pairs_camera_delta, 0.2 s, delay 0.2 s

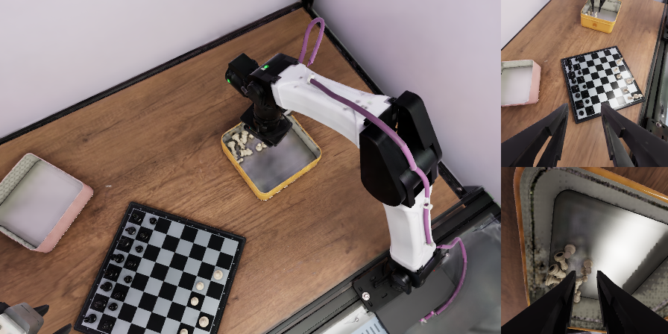R 33 -70 778, -2 34 94, 78 59 -19, 28. L -304 238 490, 37 -25 89, 83 52 -19, 43. Camera 750, 2 -34 -94

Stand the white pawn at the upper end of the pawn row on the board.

R: position x=+3 y=+8 z=+11 rotation rx=-0.7 ry=+0.6 rz=-0.2 grip=+1 | L: position x=+0 y=+0 z=+0 rotation rx=-0.1 ry=+0.1 rz=+0.0 grip=+1
